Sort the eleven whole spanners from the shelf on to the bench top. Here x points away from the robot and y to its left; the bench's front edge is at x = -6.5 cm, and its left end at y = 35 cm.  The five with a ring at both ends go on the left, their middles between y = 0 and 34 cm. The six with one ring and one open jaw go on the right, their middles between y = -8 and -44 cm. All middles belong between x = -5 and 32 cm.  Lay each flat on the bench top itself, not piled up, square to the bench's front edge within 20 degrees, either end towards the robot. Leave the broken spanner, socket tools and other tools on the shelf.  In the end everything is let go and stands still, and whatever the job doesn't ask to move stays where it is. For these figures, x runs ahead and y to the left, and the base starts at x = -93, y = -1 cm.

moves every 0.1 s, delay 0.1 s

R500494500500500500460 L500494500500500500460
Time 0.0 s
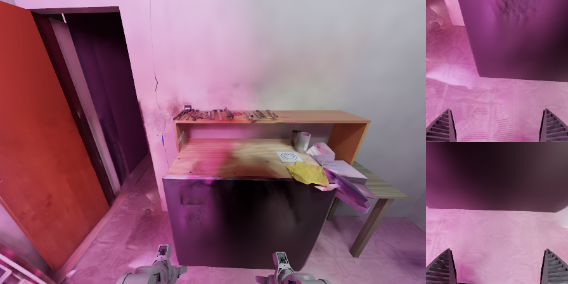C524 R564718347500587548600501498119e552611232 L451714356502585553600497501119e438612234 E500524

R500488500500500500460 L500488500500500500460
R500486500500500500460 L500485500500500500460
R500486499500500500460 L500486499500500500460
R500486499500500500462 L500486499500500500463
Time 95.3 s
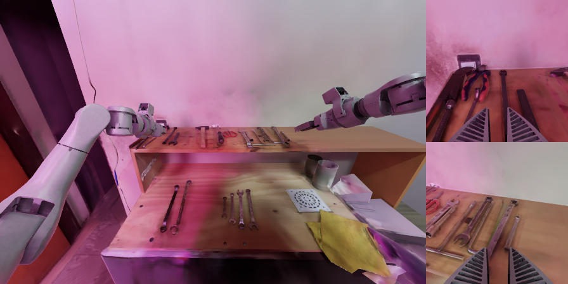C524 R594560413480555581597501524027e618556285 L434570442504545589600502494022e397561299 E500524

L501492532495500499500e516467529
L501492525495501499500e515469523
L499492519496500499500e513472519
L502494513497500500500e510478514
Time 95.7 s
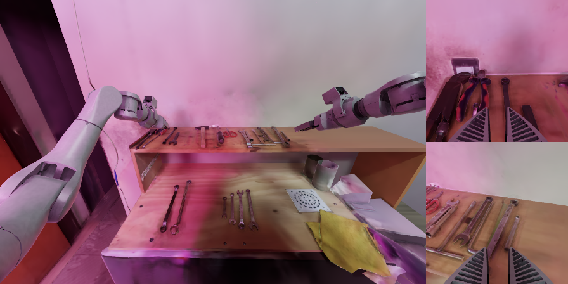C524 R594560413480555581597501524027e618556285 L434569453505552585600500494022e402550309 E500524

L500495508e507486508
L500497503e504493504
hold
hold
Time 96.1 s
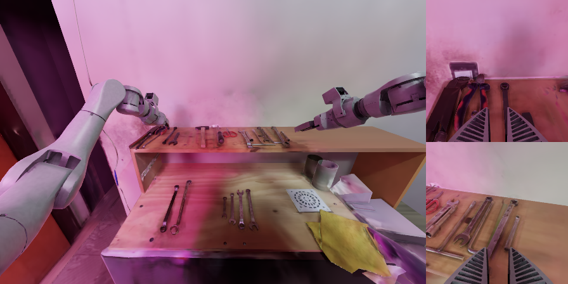C524 R594560413480555581597501524027e618556285 L434567457506554584600500493022e405544312 E500524

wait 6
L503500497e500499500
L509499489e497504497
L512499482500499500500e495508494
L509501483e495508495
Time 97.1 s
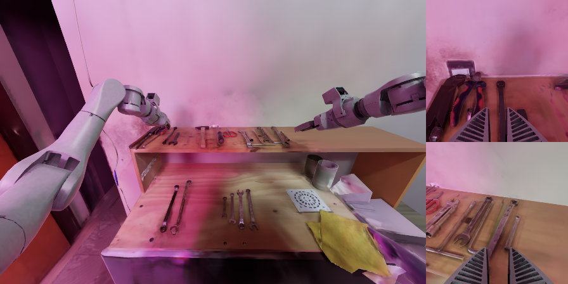C524 R594560413480555581597501524027e618556285 L436567455506554584600500494022e404545312 E500524

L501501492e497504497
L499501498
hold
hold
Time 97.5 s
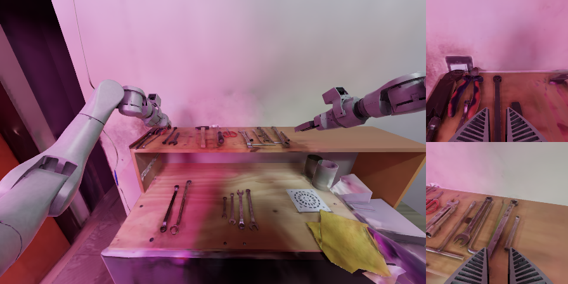C524 R594560413480555581597501524027e618556285 L438567450505555584600500494022e403547310 E500524

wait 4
L500511502e499502499
L500534507e497508495
L500542507499501500500e496510494
L497525503e498506497
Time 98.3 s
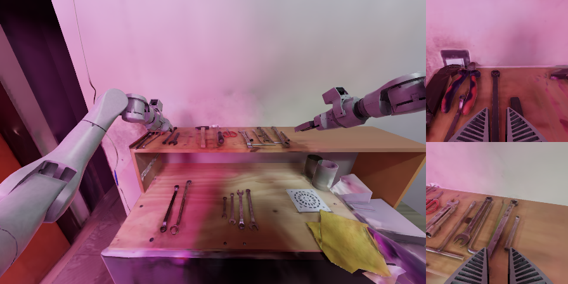C524 R594560413480555581597501524027e618556285 L440575452506554584600499493022e402548309 E500524

L496508501
L498503501
L498502501
L498502500
L498502500
hold
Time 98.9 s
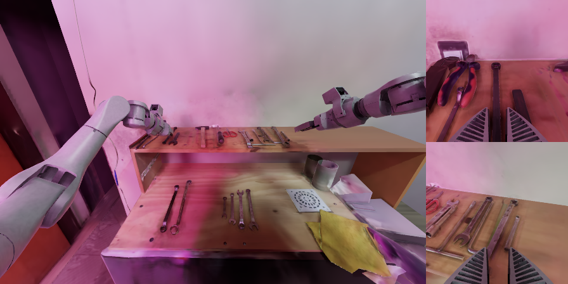C524 R594560413480555581597501524027e618556285 L439579452506555583600499493022e402550309 E500524

hold
L500501500500500501478
L500500500500500501478
L500500500500500500492
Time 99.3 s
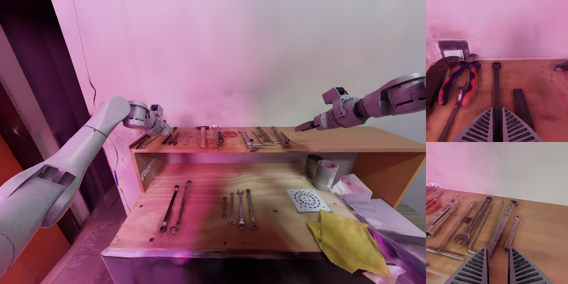C524 R594560413480555581597501524027e618556285 L439579452506555583600500493009e402550309 E500524

L501500500500500500492
L500500500500500500492
L500494499
L500488498
L501483498
L502481498
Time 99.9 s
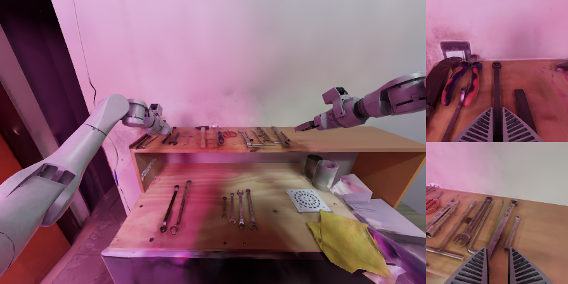C524 R594560413480555581597501524027e618556285 L438577452505556583600500494009e402548309 E500524

L502482498e495485500
L502482498e494483499
L495477500
L498479499
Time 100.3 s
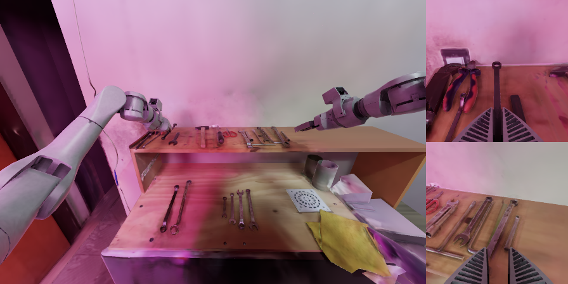C524 R594560413480555581597501524027e618556285 L439571451506556583600500493009e401544309 E500524

L500488499
L501494500e496492499
L501497500e496493498
L496494501
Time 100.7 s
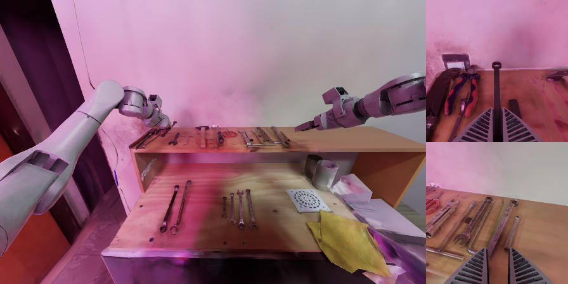C524 R594560413480555581597501524027e618556285 L439568450506556583600500493009e400542309 E500524

L499495501
L501497501
L501498501
hold
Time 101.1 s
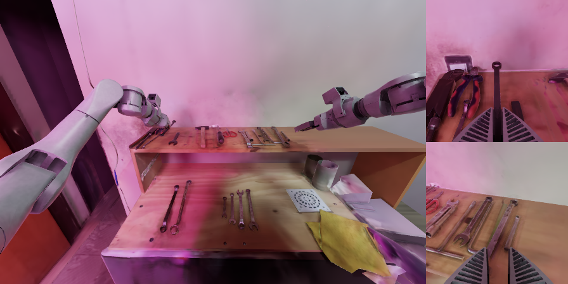C524 R594560413480555581597501524027e618556285 L438567450505555583600500493009e400541309 E500524

hold
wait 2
L499503496500501499492e496503496
L495507485499503495492e486508486
L489512470498506492492e475514472
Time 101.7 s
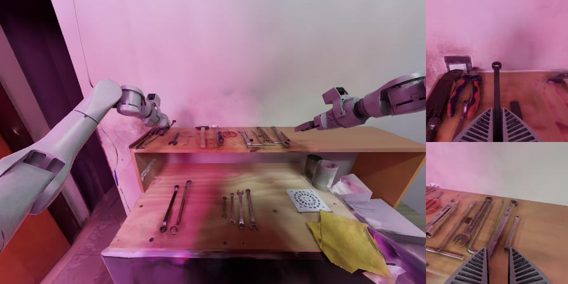C524 R595560413480555581597501524027e618556285 L439567449508555583600497492009e398542307 E500524

L484515454497509492492e466516458
L486513437497512492492e462512445
L492508422497515495492e462504436
L503507409496518500492e467493433
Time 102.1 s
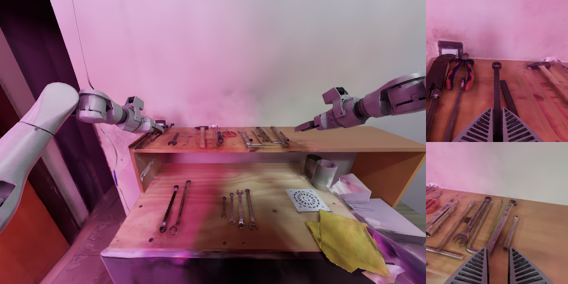C524 R594560413480555581597501524027e618556285 L435567433526554580597484480009e387546293 E500524

L519509400494521505492e474481435
L534515396492522508492e483471443
L542521397490522510492e490465453
L541529405488521511492e497465466
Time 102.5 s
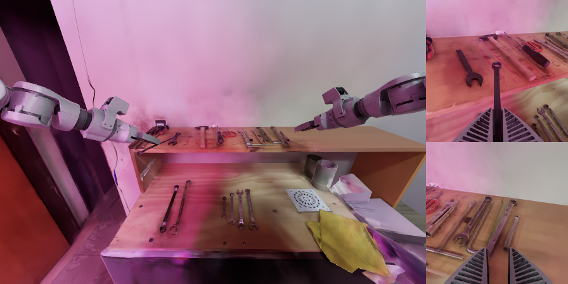C524 R594560413480555581597501524027e618556285 L446565389549559564585484450009e375538267 E500524

L532528423489517510492e500470478
L519521451493511507492e501481488
L507513479496505504492e501492496
L500507494
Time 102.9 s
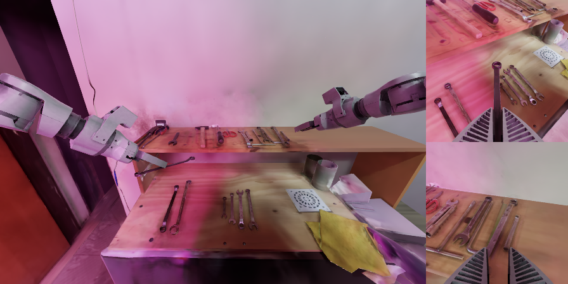C524 R594560413480555581597501524027e618556285 L457572363554571546575486435009e374528257 E500524

hold
hold
hold
L500502499
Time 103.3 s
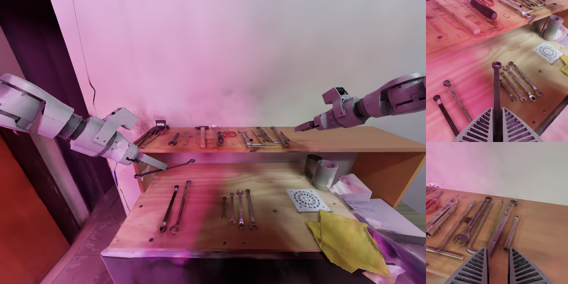C524 R594560413480555581597501524027e618556285 L457573362553571546574486435009e374528258 E500524

L498506506501498500492e499506501
L492519525502494499492e499515505
L485539546504489498492e499526510
L477557561506484499492e500537511
L472577562506480499492e502547510
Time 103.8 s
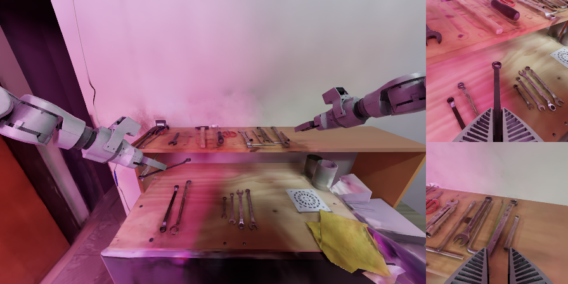C524 R594560413480555581597501524027e618556285 L451584376547569555582490444009e374535260 E500524

L471585554507478500492e505554506
L473593539506478501492e509558501
L480591521506480501492e513559495
L487582506507481500492e516557488
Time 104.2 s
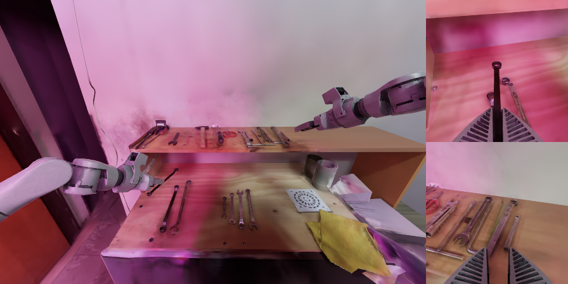C524 R594560413480555581597501524027e618556285 L439614396527564572594496467009e376553262 E500524

L493571492506483500492e518551483
L498556483505486500492e517541482
L501538482504489499492e514530484
L501522487502493499492e509518489
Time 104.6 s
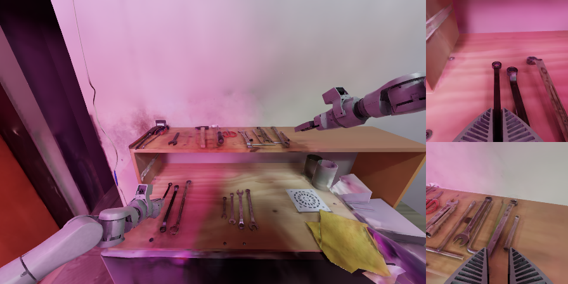C524 R594560413480555581597501524027e618556285 L435643396507557582600500491009e383573257 E500524

L501509494e504508495
L500502498
hold
hold
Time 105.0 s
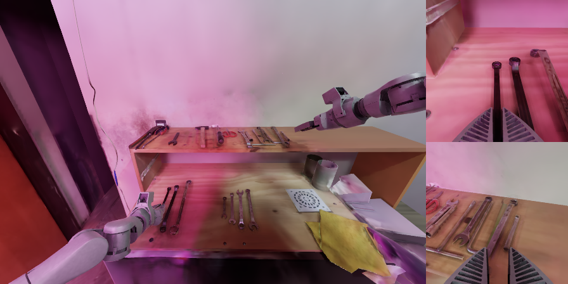C524 R594560413480555581597501524027e618556285 L435648393503556583600499497009e385578254 E500524

hold
hold
hold
L500501500
L500501500500500500514
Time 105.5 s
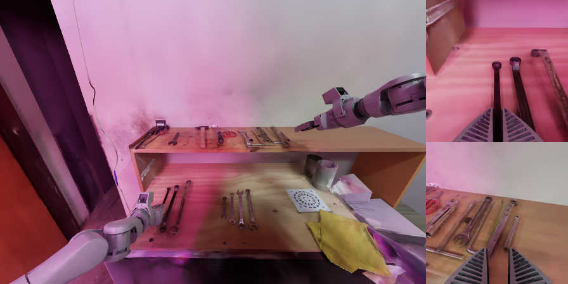C524 R594560413480555581597501524027e618556285 L435648393503555583600500497009e385578254 E500524

L500501500500500500510
L500501500500500500508
hold
hold
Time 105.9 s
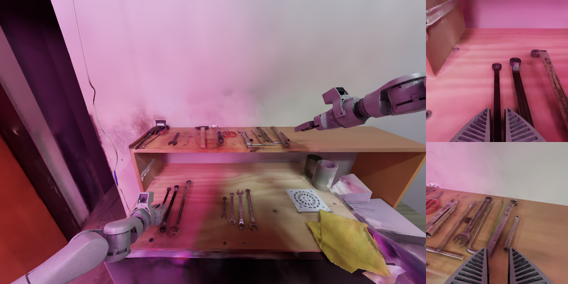C524 R594560413480555581597501524027e618556285 L435648393503555583600500497018e385578254 E500524

hold
L500495499
L500489497
L500485496
L501486496
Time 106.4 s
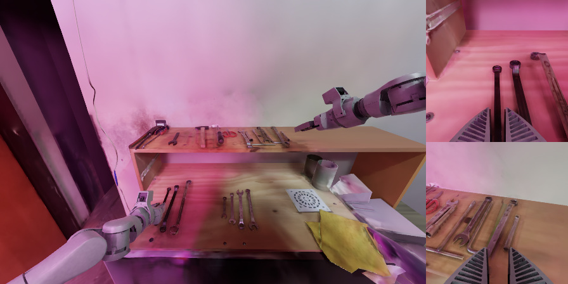C524 R594560413480555581597501524027e618556285 L435646392502555584600500497018e384577254 E500524

L501486496
L501486496
L500493497
L501498498
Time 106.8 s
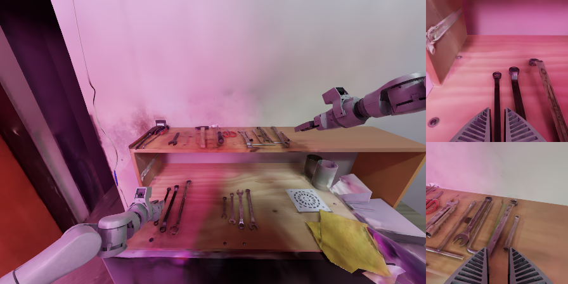C524 R594560413480555581597501524027e618556285 L435640391502555584600500497018e383575253 E500524

hold
hold
hold
hold
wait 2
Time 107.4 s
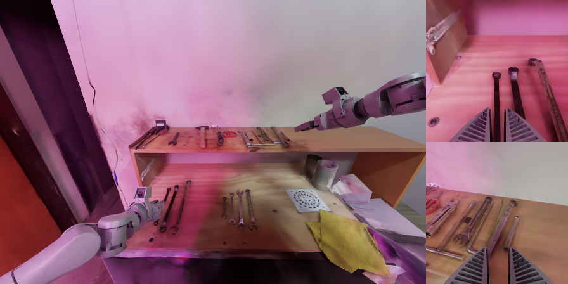C524 R594560413480555581597501524027e618556285 L435640391503555583600500497018e382574253 E500524

hold
L498494505500501501500e498496503
L494478516500504502500e493485512
L490452530500507504500e488469522
L484428536500509506500e485455528
L481406535501510508500e485444526
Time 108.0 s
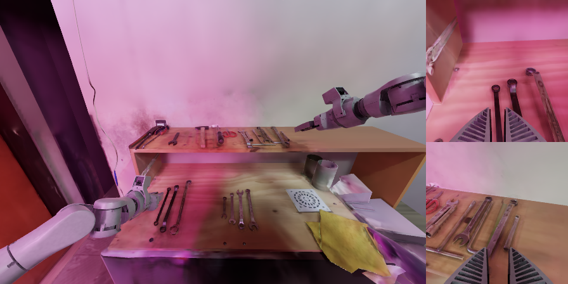C524 R594560413480555581597501524027e618556285 L434628397507557582599502489018e380566258 E500524

L481394525501510509500e487437519
L483390512502510508500e491437509
L486397500502508507500e494443499
L490421491501506506500e497456495
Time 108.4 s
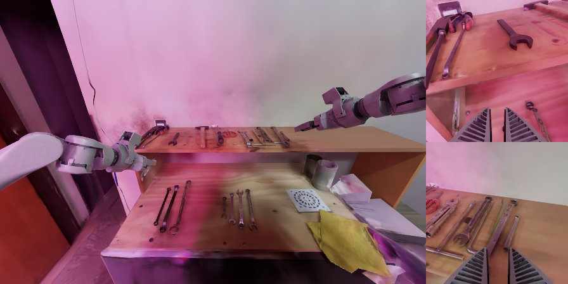C524 R594560413480555581597501524027e618556285 L430593404514558580596510476018e375545264 E500524

L491446493502503504500e499473494
L495477497e500489497
L498495500
L499499501
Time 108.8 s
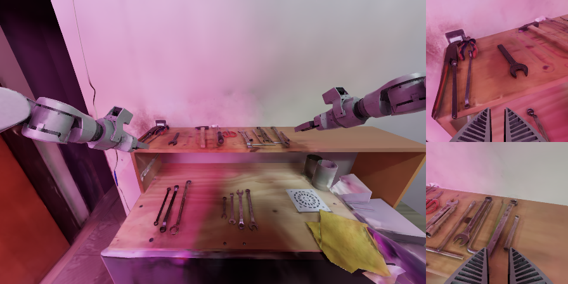C524 R594560413480555581597501524027e618556285 L428571401515558580594516470018e375533263 E500524

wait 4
L494497507501499499500e500504503
L482491522503496496500e501513511
L470485540504493493500e504523524
L469485553504492491500e509528538
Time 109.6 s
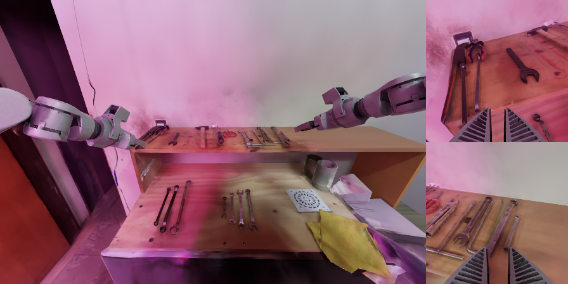C524 R594560413480555581597501524027e618556285 L422570407514556582596513475018e375536267 E500524

L479485560503493490500e515525549
L496490558501496490500e521517555
L511490552499499493500e524507554
L520492541498500496500e523499545
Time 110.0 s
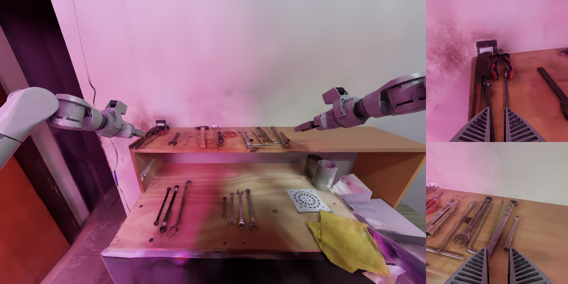C524 R594560413480555581597501524027e618556285 L413569430512554583599503484018e381545284 E500524

L519490526500501497500e516497529
L510492511e507499511
L504498502
hold
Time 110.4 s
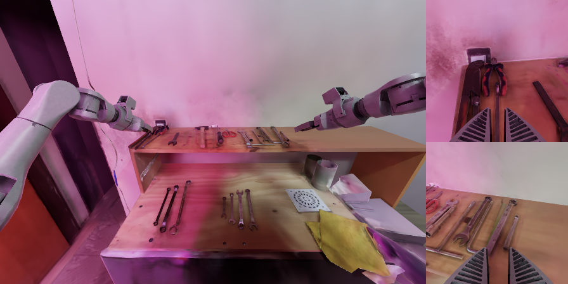C524 R594560413480555581597501524027e618556285 L419567438514555583599500483018e387545294 E500524

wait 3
L500512503e500503499
L500535507e499508495
L500543506e498510494
L498524502e499506497
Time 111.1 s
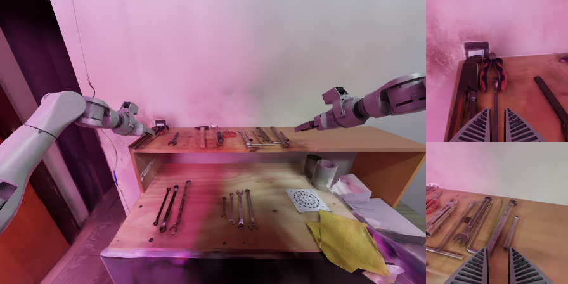C524 R594560413480555581597501524027e618556285 L420573440514554583599499483018e387546294 E500524

L498507501
hold
hold
hold
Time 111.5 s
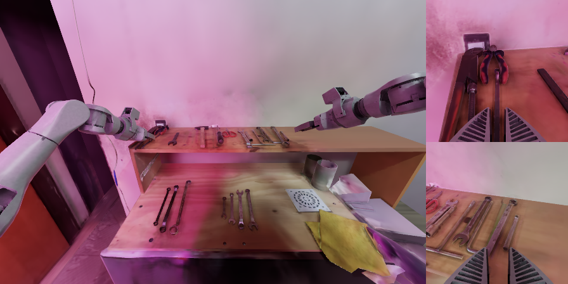C524 R594560413480555581597501524027e618556285 L419579440514555583599500483018e387548293 E500524

L500501500500500500482
L500501500500500500482
L500501500500500500495
L500501500500500500495
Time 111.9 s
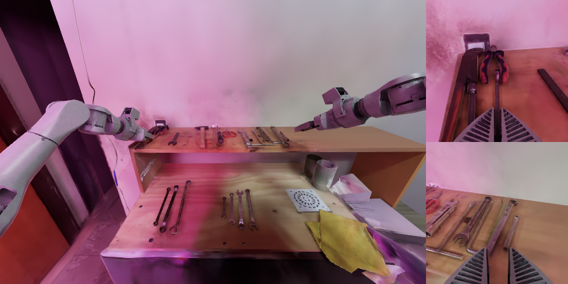C524 R594560413480555581597501524027e618556285 L419579440514554583599500483006e387548293 E500524

L500501500499500500495
L500495498
L499489497
L500484498
L501481499
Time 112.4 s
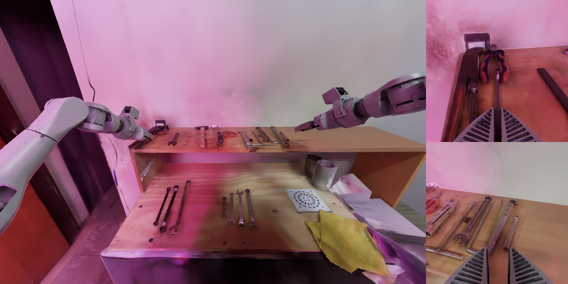C524 R594560413480555581597501524027e618556285 L419578440514556582599500483006e387547293 E500524

L501481499e495483498
L501481498e495481497
L492476500
L496479499
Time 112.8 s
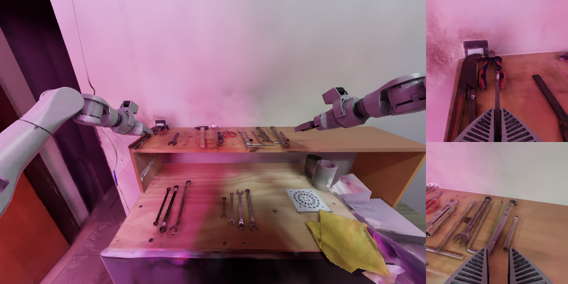C524 R594560413480555581597501524027e618556285 L420573438515556582599499483006e386542293 E500524

L500488498
L500493500e497490497
L500496501e497492497
L495493502
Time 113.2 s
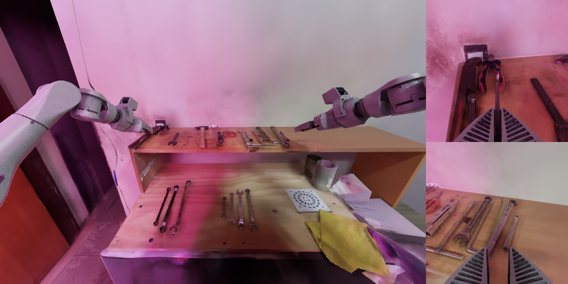C524 R594560413480555581597501524027e618556285 L420569438515556582598500483006e385539293 E500524

L498495501
L499495501
hold
hold
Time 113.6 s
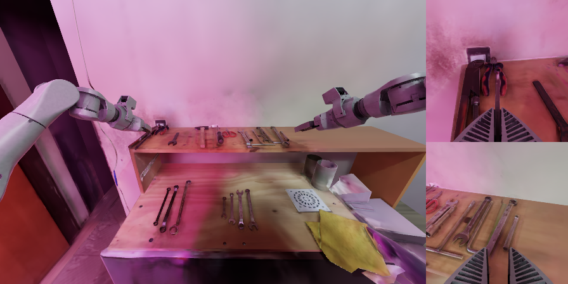C524 R594560413480555581597501524027e618556285 L419567438514555582599500483006e385538293 E500524

hold
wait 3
L502501499e499503498
L509503495501503499495e498507496
L518506490501506497495e497514491
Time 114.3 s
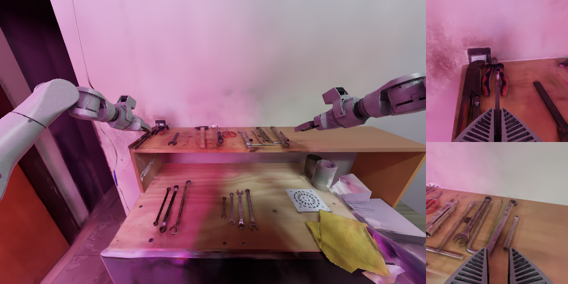C524 R594560413480555581597501524027e618556285 L419567438515555582599499483006e385539292 E500524

L523511484501508497495e496519488
L528514477501509497495e495524484
L530517469501511496495e495528479
L528518463501511496495e494530474
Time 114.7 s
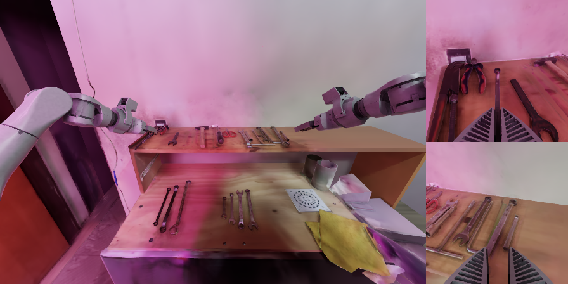C524 R594560413480555581597501524027e618556285 L429567431527550582596494472006e383546286 E500524

L525521457500511497495e494529470
L521521452500511498495e494528466
L516521448500510499495e494525461
L513522445499510501495e495522458
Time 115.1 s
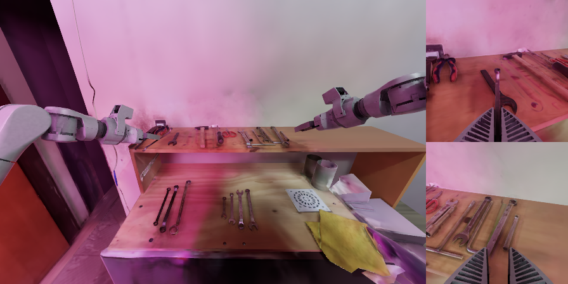C524 R594560413480555581597501524027e618556285 L436568417541546579591491459006e380556276 E500524

L509523443499509502495e496517458
L506521444499508503495e496513456
L505523446498507505495e497508459
L504520449497506505495e498504463
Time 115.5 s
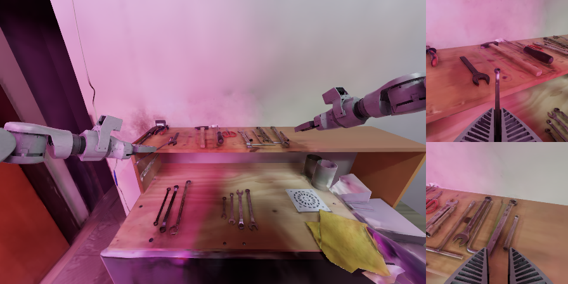C524 R594560413480555581597501524027e618556285 L439572392550545574584494447006e378563257 E500524

L503519455497506505495e499501467
L501517463497504505495e499499473
L502514472497503504495e500499480
L502510482498502502495e500499488
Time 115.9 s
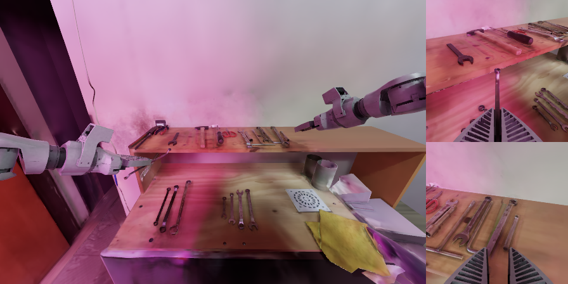C524 R594560413480555581597501524027e618556285 L439577376552550570581498441006e377563245 E500524

L500505492e500500494
L500503497
hold
hold
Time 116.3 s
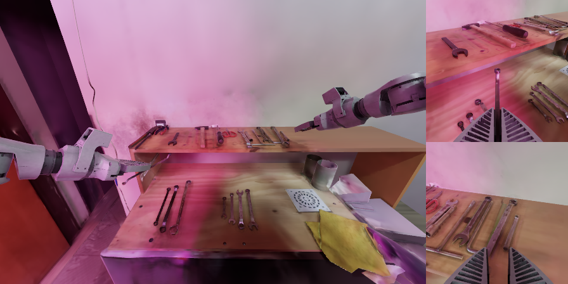C524 R594560413480555581597501524027e618556285 L439579373552551568580498441006e377564242 E500524

hold
L494506506500498501495e501504500
L479526522501491499495e507517500
L464553538501483497495e515534499
L456581542499477497495e525548498
L460599537498474498495e534555498
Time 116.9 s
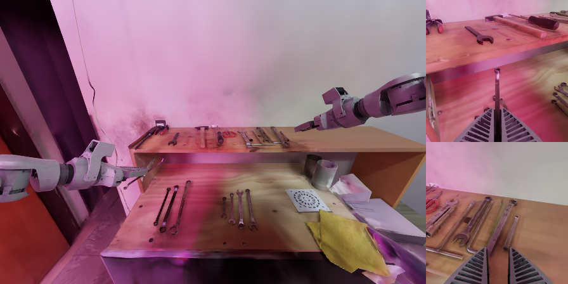C524 R594560413480555581597501524027e618556285 L428594384539551577589499455006e381573242 E500524

L474605525497475498495e542556497
L492601512497478499495e547551496
L507585504497482501495e547543496
L515562498498487501495e541532497
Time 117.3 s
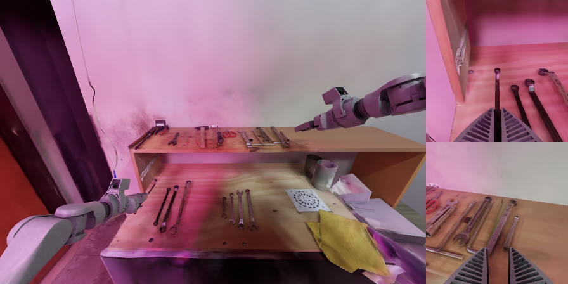C524 R594560413480555581597501524027e618556285 L420636394511554584599499487006e397593241 E500524

L514534498499492500495e527518498
L507514498499497499495e511507499
L500504499
L498502500
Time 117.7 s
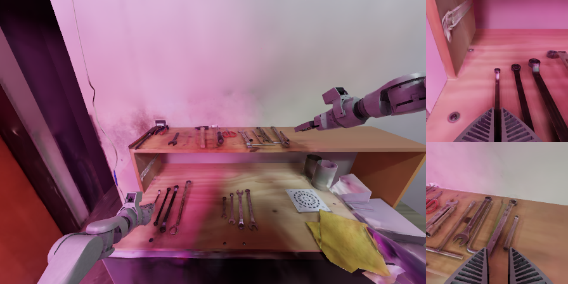C524 R594560413480555581597501524027e618556285 L424648394503555584600499497006e407600240 E500524

L498502500
hold
L499502500
L499503500
